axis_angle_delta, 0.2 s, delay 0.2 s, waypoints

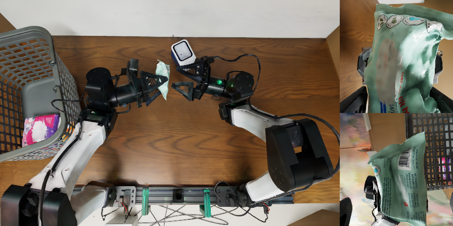R 360 2 275, 17 98 11, -5 12 -99, 92. L 335 51 279, 36 -92 -13, 2 -13 99, 57. Camera 63 34 789, 33 -1 -94, 0 -100 1

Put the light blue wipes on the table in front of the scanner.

right position: 1.1 2.5 0.3; rotation: 0.13 -0.46 -0.88 2.4; gripper: 9.2
left position: 0.1 0.0 0.0; rotation: 0.37 -0.17 0.91 0.8; gripper: 5.1
